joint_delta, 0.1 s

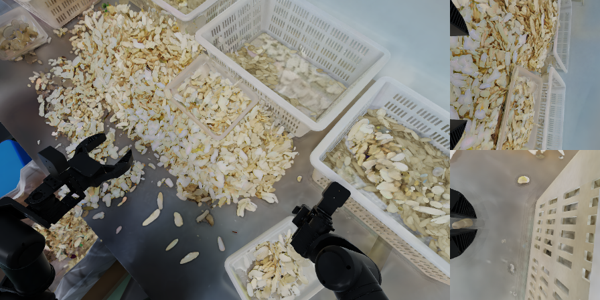R joints 64 -117 -46 -105 -142 18 -47, 514 -351 45, 43 -12 -90, -27 -96 1, 13. L joints 3 7 10 -157 16 77 -3, 471 227 186, 95 -14 -29, -14 -99 2, 94. Camera 312 -155 815, 36 15 -92, 38 -93 0

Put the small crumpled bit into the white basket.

R443566489417538486450496
